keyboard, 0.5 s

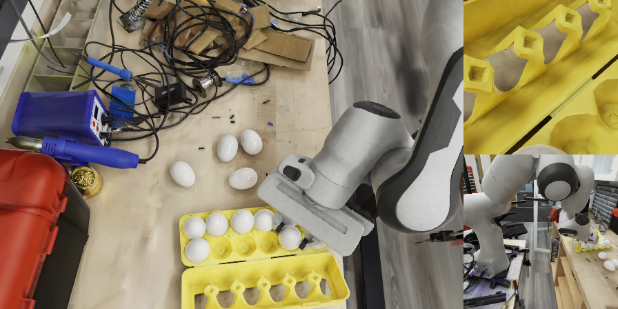R 120 655 154, -39 77 -51, -80 0 60, 44. Camera 711, 1 89 45, 100 -1 0

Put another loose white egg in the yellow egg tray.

> s1 x4
